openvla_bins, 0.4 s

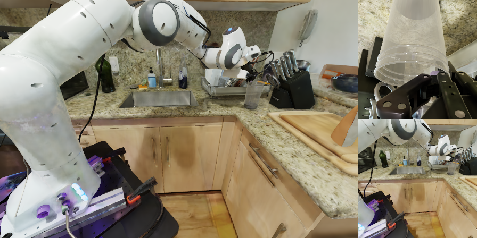R 422 -217 847, 57 50 65, -56 -34 75, 8. Camera 346, 0 -89 -46

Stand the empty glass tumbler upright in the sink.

79 96 111 127 118 121 1
